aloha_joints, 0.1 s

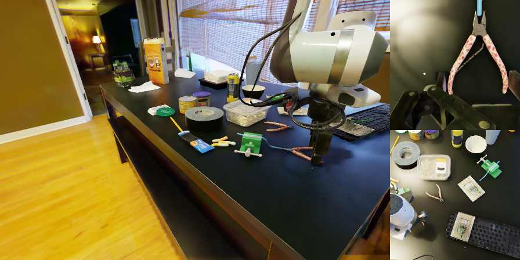R joints 16 25 -4 -154 85 179 82, 318 -21 6, 0 0 -100, 45 -89 0, 80. Camera 165 514 327, 71 -54 -45, -62 -78 -5
[0.283, 0.441, -0.067, -2.686, 1.478, 3.129, 1.427, 0.91]

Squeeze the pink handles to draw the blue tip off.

[0.289, 0.432, -0.070, -2.695, 1.464, 3.129, 1.443, 0.86]
